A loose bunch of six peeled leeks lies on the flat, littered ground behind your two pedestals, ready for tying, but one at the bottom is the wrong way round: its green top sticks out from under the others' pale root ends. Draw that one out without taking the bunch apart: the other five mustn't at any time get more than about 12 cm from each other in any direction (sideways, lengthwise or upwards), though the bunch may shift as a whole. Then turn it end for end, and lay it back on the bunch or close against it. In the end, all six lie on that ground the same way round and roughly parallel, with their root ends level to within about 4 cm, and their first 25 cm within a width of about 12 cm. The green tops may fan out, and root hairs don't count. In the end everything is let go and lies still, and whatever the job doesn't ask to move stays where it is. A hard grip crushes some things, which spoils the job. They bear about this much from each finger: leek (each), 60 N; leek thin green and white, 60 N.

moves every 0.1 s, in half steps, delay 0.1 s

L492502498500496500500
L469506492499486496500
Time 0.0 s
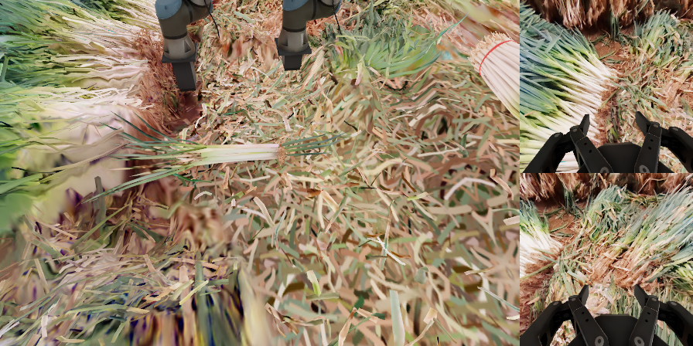C552 R546569685496587549600500508087 L375568669495587549600501509088

L437512480496470493500
L401520465493454488500
L375524449490438483500
L353530429491424479500
L339534403491414477500
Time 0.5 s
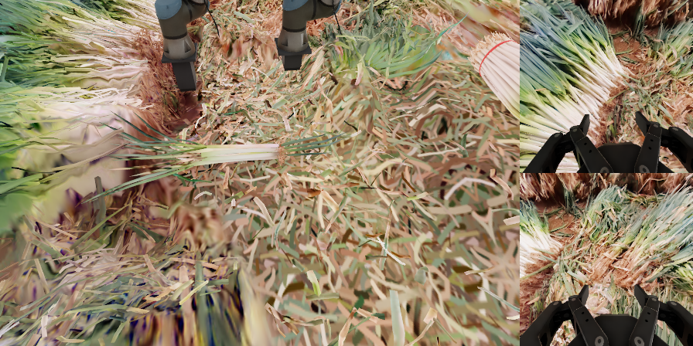C552 R546569685496587549600500508087 L357571662488590543592494540088

L333538377492404475500
L335542350492398473500
L345542326492390473500
L361544303494388474500
L384542286494386474500
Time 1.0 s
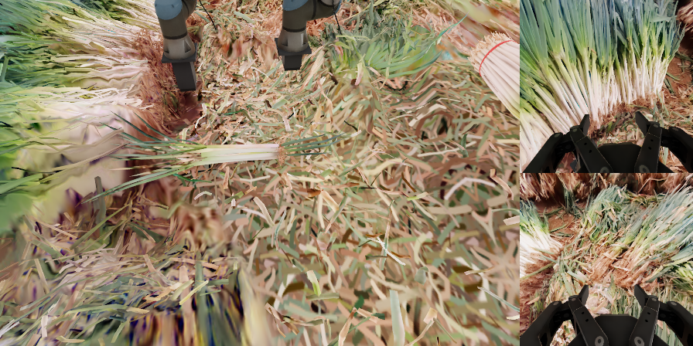C552 R546569685496587549600500508087 L321580631480595523535485593088

L409542276496386474500
L437540270498388475500
L463540275499390477500
L489536285499398477500
L507532302499406479500
